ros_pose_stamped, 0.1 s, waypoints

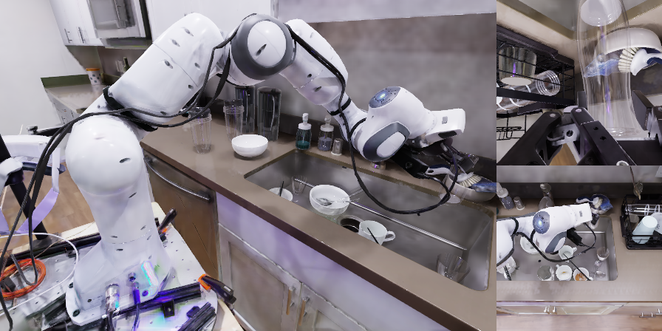R 811 -362 151, 69 -43 -58, 54 84 2, 48. Camera -31 -491 469, 53 72 -46, 80 -60 -1
pose: {position: {x: 0.8107, y: -0.3617, z: 0.1509}, orientation: {x: 0.256, y: 0.852, z: -0.121, w: 0.440}}
gripper: {position: 0.0481}

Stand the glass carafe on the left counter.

pose: {position: {x: 0.7079, y: -0.2899, z: 0.1389}, orientation: {x: 0.199, y: 0.897, z: -0.093, w: 0.383}}
gripper: {position: 0.0086}
